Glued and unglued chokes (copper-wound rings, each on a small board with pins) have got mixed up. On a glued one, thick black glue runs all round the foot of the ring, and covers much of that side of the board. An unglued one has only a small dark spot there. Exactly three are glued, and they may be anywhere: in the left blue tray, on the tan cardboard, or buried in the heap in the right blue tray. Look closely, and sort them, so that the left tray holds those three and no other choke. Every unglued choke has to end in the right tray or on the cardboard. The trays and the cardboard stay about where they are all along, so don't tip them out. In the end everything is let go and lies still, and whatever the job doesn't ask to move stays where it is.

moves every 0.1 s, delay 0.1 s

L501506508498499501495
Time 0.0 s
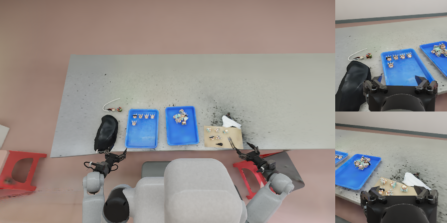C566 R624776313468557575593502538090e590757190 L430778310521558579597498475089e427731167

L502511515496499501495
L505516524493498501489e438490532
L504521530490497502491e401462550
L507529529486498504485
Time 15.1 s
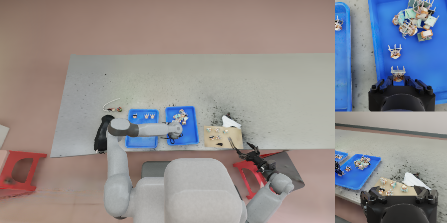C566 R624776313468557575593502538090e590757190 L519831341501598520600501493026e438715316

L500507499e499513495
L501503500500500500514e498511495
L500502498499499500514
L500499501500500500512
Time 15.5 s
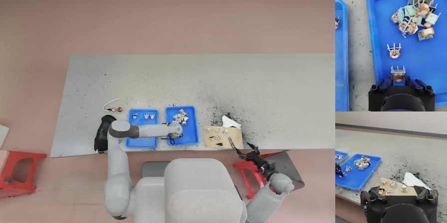C566 R624776313468557575593502538090e590757190 L519834341501598520600501493032e438718314

hold
hold
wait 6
L500491499
L500482497
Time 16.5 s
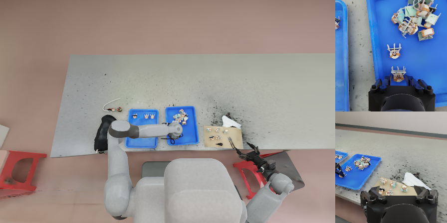C566 R624776313468557575593502538090e590757190 L519833341501598520600501492039e437718314

L496471499
L492466500e481492497
L476474513502499500500e471494493
L464484522
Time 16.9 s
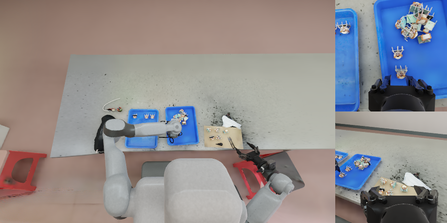C566 R624776313468557575593502538090e590757190 L515822341500598520600501493039e431714314

L452494531502499500500
L451497536503498499500
L448500535502498500500e469497485
L447500536503498501500e473498485
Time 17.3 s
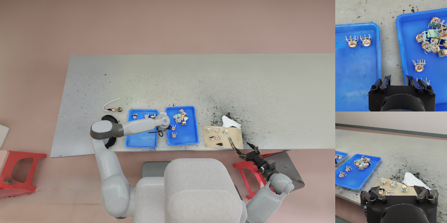C566 R624776313468557575593502538090e590757190 L500819352501597523600500493039e419710310

L452501534503498500500
L454501531
L458500529502498500500
L461501527502497500500
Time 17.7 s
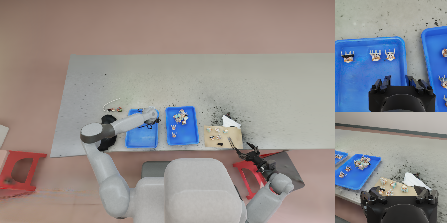C566 R624776313468557575593502538090e590757190 L478819367501596527600501495039e409708304

L468502520
L472500519
L478500515501499501500e499488502
L481500512e500486504
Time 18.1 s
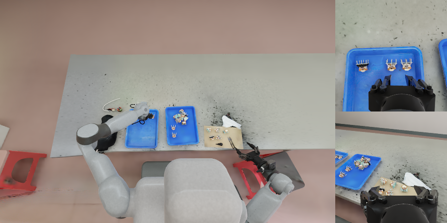C566 R624776313468557575593502538090e590757190 L466819375501596528600500496039e406706303

L490501506
L497501502
hold
hold
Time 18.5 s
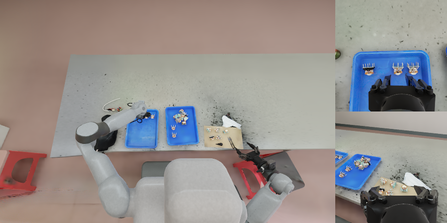C566 R624776313468557575593502538090e590757190 L462819378500596529600501497039e406703304

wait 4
L500511502
L501522505500500499500
L499530505
L497530506
L497523506e514504508
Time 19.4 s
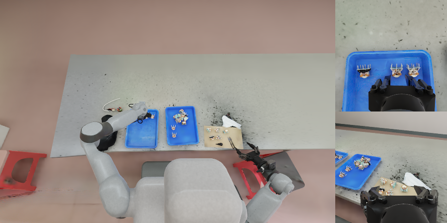C566 R624776313468557575593502538090e590757190 L463828380501596529600500496039e410707305

L497518504e513500508
L496509505
L497504503
L499502500500500500460
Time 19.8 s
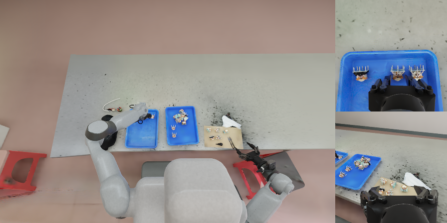C566 R624776313468557575593502538090e590757190 L463833381501596529600500497039e414708308

L500502499500500500460e502496502
L500501499500500500473e502496502
L500501499500501500474
L500501499500500500474
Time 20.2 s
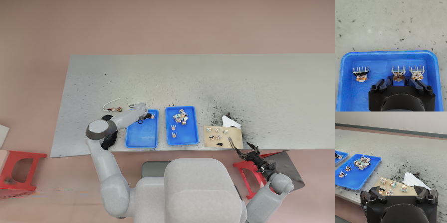C566 R624776313468557575593502538090e590757190 L463834382501596529600500497027e414707308

L499496499
L499490499
L499481501
L500476502
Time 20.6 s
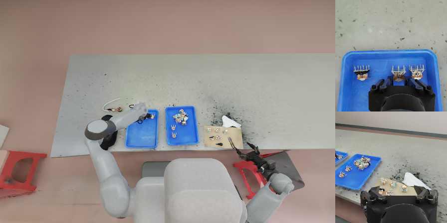C566 R624776313468557575593502538090e590757190 L462832381501596528600500497027e413706308

L501475502e496478502
L501476502e497477503
L500485503
L500494502
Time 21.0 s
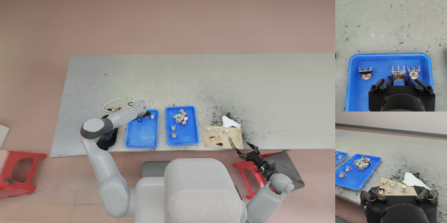C566 R624776313468557575593502538090e590757190 L463823381501596529600500497027e411699308

hold
hold
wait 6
L509496496
L517492492500499499490
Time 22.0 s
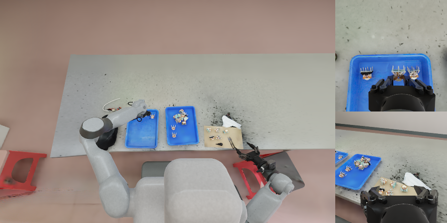C566 R624776313468557575593502538090e590757190 L463822381500596529600500497027e411698308

L531490487500497498490
L538490484500496497490
L552493478500496496490
L556497475501494496490
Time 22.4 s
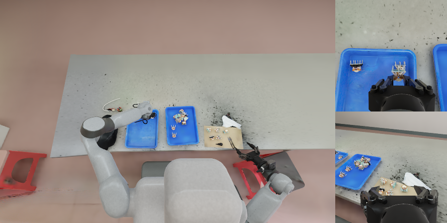C566 R624776313468557575593502538090e590757190 L475818376501596529600498503027e414698310

L563501470500494495490
L563501469500493495490
L564500470500493495490e519535502
L564501469500493494490e521541499
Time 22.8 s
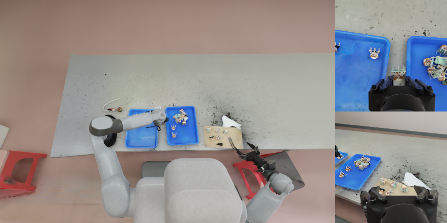C566 R624776313468557575593502538090e590757190 L496818367503595530599493513027e420702313

L562502470500493494490
L559501472501494496490
L550508477501496497490e530530499
L541516479500498497490e527534494
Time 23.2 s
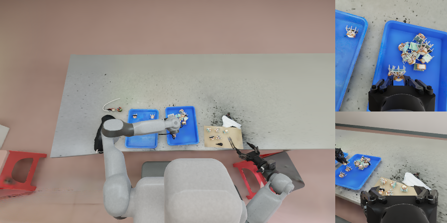C566 R624776313468557575593502538090e590757190 L521818356506594532596486523027e431714314

L522525488499498498490
L510529496
L500527501
L499522499e505518492
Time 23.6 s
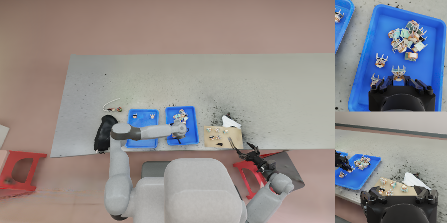C566 R624776313468557575593502538090e590757190 L533827350508594532596484524027e440725312

L500513500e502514493
L500508499
L501502501500499500514
L501501501500500500514
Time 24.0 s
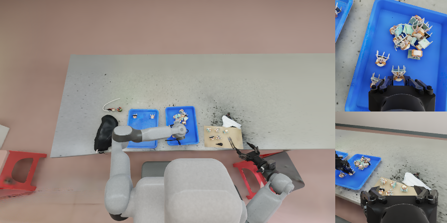C566 R624776313468557575593502538090e590757190 L532832350507594532596484525027e441729310

L501500500500500500512
hold
hold
hold
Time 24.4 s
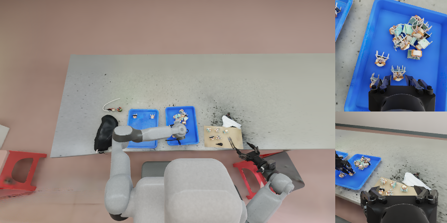C566 R624776313468557575593502538090e590757190 L533832350507594532596484525039e441729310

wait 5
L499491497
L498481494
L491470496
L483465499500502500500
L465475513500504502500e469487496
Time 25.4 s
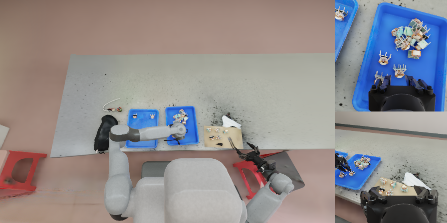C566 R624776313468557575593502538090e590757190 L531826348507595532596485525039e438727310

L454487524499506503500e466490493
L442496531499505505500
L442497535499506505500
L443499534499507505500
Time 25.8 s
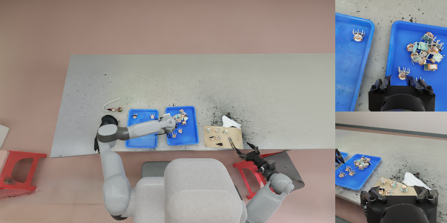C566 R624776313468557575593502538090e590757190 L510820357504595530598490516039e423721308

L443500533500506505500e478493491
L450500529500505505500e482497491
L456500525499504503500
L464500521500504502500
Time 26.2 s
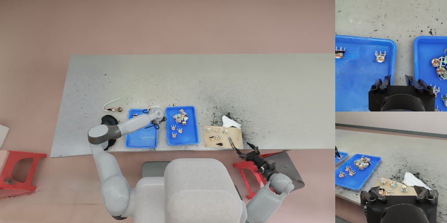C566 R624776313468557575593502538090e590757190 L488820369501596529600497507039e415717305

L465499520501502503500
L476500513
L481499512500501501500
L489500506e499490503
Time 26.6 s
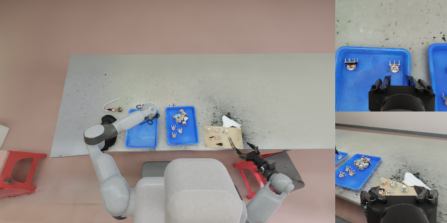C566 R624776313468557575593502538090e590757190 L477820376499596529600500503039e412714304

L495500502e500491503
hold
hold
hold
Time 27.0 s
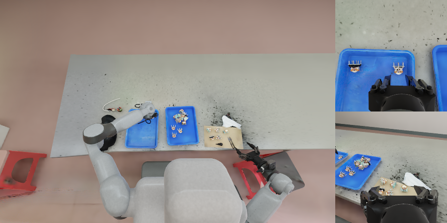C566 R624776313468557575593502538090e590757190 L474820377498596529600501503039e412712305

L502510504
L503520508499501500500
L500528506
L497528506
L496524504e512502506
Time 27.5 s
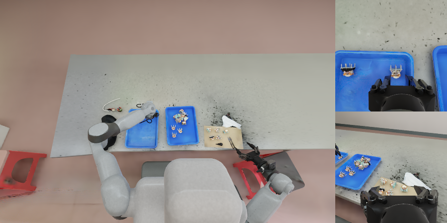C566 R624776313468557575593502538090e590757190 L476826380500596529600500502039e416715306

L496519503e511498507
L495509504
L497503503
L499501502500500500460
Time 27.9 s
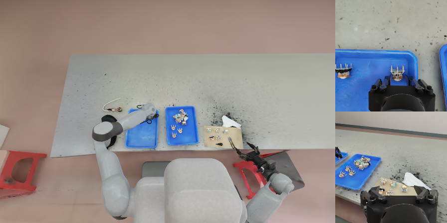C566 R624776313468557575593502538090e590757190 L475833381499596528600500502039e420716308

L500500501500500500460
L498500500500500501473
L499500499500500501474
L499500499500500500474
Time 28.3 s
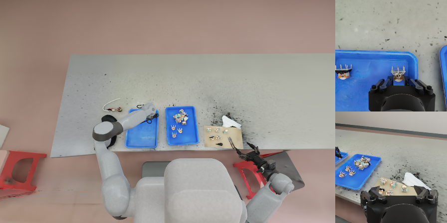C566 R624776313468557575593502538090e590757190 L475833382499596528600501502026e420716309

L499500500500500500474
L499495500e499491503
L499489500
L500481502
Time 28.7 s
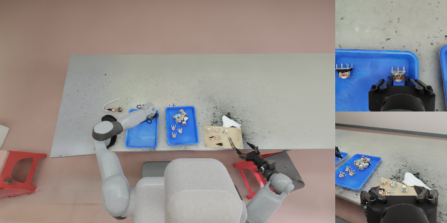C566 R624776313468557575593502538090e590757190 L475833381499596528600501503026e420714309

L499478501
L501477501
L502477501
L501486500e497486502
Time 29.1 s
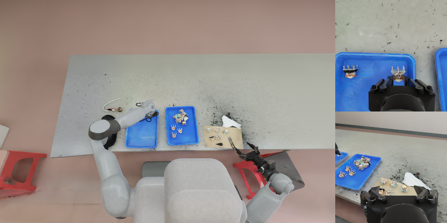C566 R624776313468557575593502538090e590757190 L475824381498596528600501503026e417709309

L501494500e500490503
hold
hold
hold
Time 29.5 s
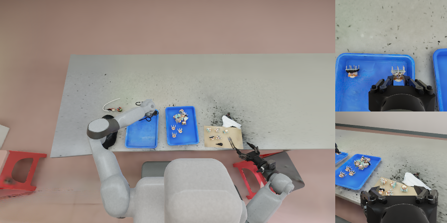C566 R624776313468557575593502538090e590757190 L475822381498596528600501502026e417706310

hold
L508497494
L515495488
L525493480
L532492476500502500490
L542495468500503499490
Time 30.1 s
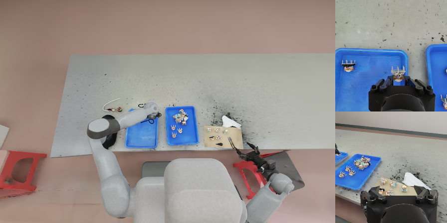C566 R624776313468557575593502538090e590757190 L480820377498596528600501503026e417706310

L547497463
L551500456500503500490
L553501455500504500490
L553501454499504499490e523522503
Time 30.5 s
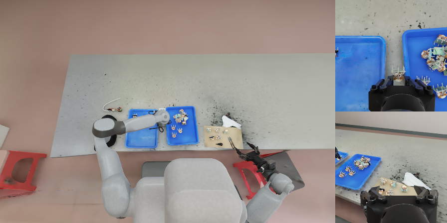C566 R624776313468557575593502538090e590757190 L500819362499596529600501500026e423709312

L552501455499503499490e525525502
L551501458
L548500460500502500490
L539508467
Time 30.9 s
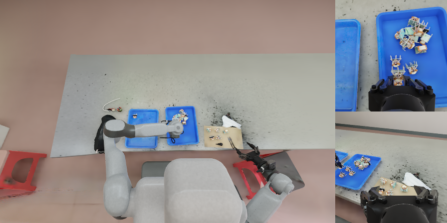C566 R624776313468557575593502538090e590757190 L521819344500596529600501497026e434717314

L532517472
L515526484
L506530493
L499526499
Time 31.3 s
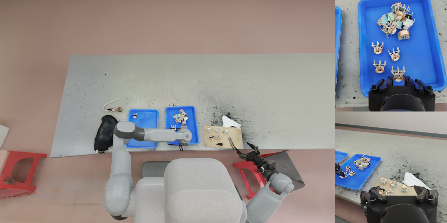C566 R624776313468557575593502538090e590757190 L533826335501596529600500496026e445723314

L499521499e501516492
L499513501e499513493
L499508499
L500502501500501500514
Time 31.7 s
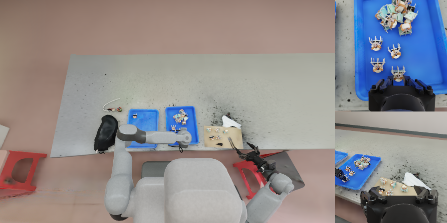C566 R624776313468557575593502538090e590757190 L533833335500596529600501496026e446728312

L500501500500501499514
L500500500500500500512
hold
hold
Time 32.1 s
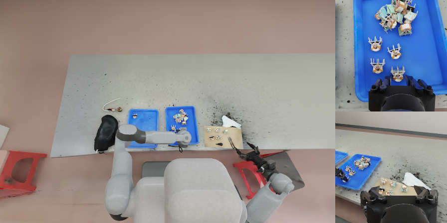C566 R624776313468557575593502538090e590757190 L533833335501596529600501495039e446728312

hold
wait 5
L499491497
L499482495
L500469494
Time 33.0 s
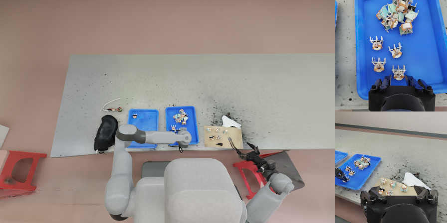C566 R624776313468557575593502538090e590757190 L532832334500596529600501496039e446728312

L498462492
L482462495501503499500
L466465499502506499500
L449477505503507499500
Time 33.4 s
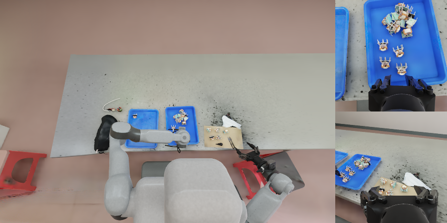C566 R624776313468557575593502538090e590757190 L529819332501596529600501495039e439722313

L444486507503508499500
L438493507503507500500
L440492508503508499500
L440492507503509499500
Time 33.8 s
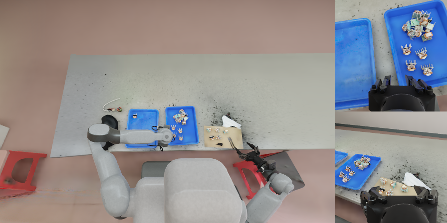C566 R624776313468557575593502538090e590757190 L502812336505594533599500484039e412711305

L439492509503508500500e445485457
L439493508503508499500e450486452
L440493508503507498500
L439492508503507499500
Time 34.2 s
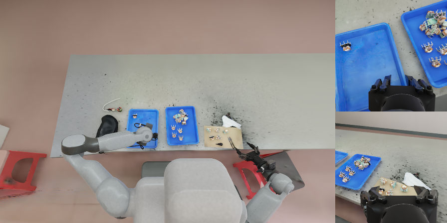C566 R624776313468557575593502538090e590757190 L477809339511592537596500471039e391704287

L440492509503508499500
L441494509502507500500
L442495510502505500500
L450495509502504499500
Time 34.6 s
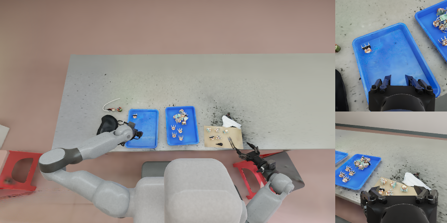C566 R624776313468557575593502538090e590757190 L453807343517591539592500460039e378696268

L453495507502504500500
L462496506501503500500
L466497506501502500500
L474497505
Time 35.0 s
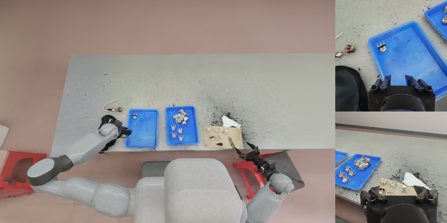C566 R624776313468557575593502538090e590757190 L435805346520590540589500455039e374692257

L479498504501501500500
L491499503
L496500501
hold
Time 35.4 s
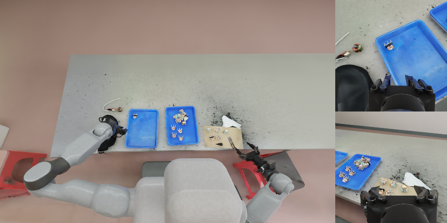C566 R624776313468557575593502538090e590757190 L428804347520589540589501454039e373692254

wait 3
R500500501e503499500
R500499503500498500500e510496499
R500498505499496500500e521490498
R501497507498494500500e532484498
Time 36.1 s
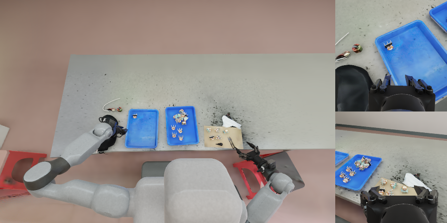C566 R624776313467557575592503538090e591757190 L428804347520589540589501454039e373692254

R501497509496493500500e541478498
R500498512495492500500e549472501
R498499513494490501500e555465504
R497502513492489501500e558459509
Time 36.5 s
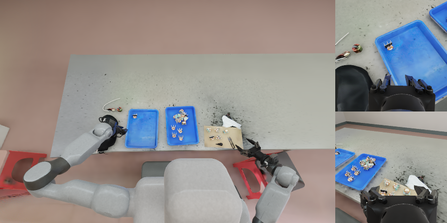C566 R624774318458559569588506548090e608747190 L428804347520589540589501454039e373692254

R496505513490489501500e560453516
R493508514488490501500e559448522
R493512513486490500500e556444530
R491516512485490500500e552442539
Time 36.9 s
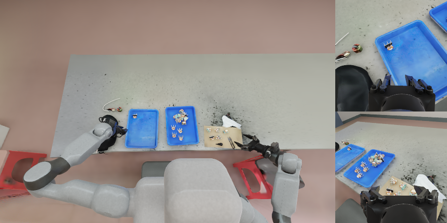C566 R621775324448565554580516558090e630729197 L428804347520589540589501454039e373692254

R491519512483492500500e546441547
R490523510482493499500e539442554
R490526509483493497500e531445560
R491529508482494496500e523450564
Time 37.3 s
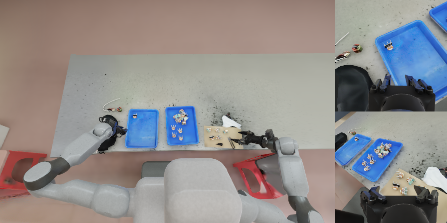C566 R617781329442574534574530560090e647707215 L428804347520589540589501454039e373692254

R491530507482495496500e515455567
R491529507484495495500e507461567
R492529505485496494500e500468564
R491528504487497494500e495475559
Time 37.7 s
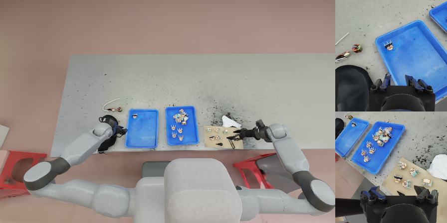C566 R613792333444582513572540556090e652690240 L428804347520589540589501454039e373692254

R493526503489497494500e492480553
R494521505491497495500e490485547
R494518504492498495500e490490539
R497515500494498496500e492493528
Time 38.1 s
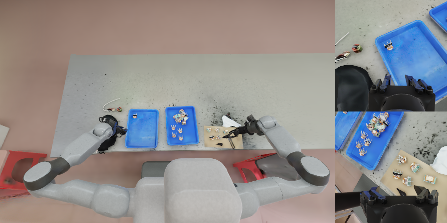C566 R610800335450586500574543552090e650682259 L428804347520589540589501454039e373692254

R498509500497499498500e495496516
R500505500e498498507
R501502499
hold
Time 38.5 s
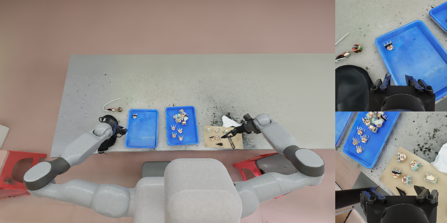C566 R609803335452588496574543551090e648681265 L428804347520589540589501454039e373692254

hold
hold
hold
R493506502502503495482
R487512504504506490482
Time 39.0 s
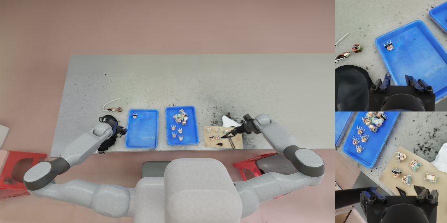C566 R609804335452588496574543551090e648681265 L428804347520589540589501454039e373692254

R474514502505507487469
R472516503506509484479e498496504
R468517499505509484487e493492519
R471517498504508483500
